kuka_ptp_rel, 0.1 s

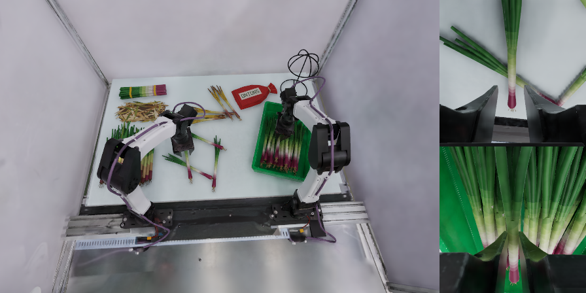R joints 3 103 73 -52 0 20, 325 -274 61, 15 1 -99, -28 -96 -5, 13. L joints -30 98 70 -56 -7 -40, 261 152 77, 16 4 -99, 19 -98 -1, 34. Camera -169 13 963, 45 -1 -89, -5 -100 -1

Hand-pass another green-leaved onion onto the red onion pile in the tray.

R: PTP_REL {A1 0.04, A2 -0.03, A3 -0.07, A4 0.09, A5 0.07, A6 0.02}
R: GRIP(10.8)
L: GRIP(33.7)
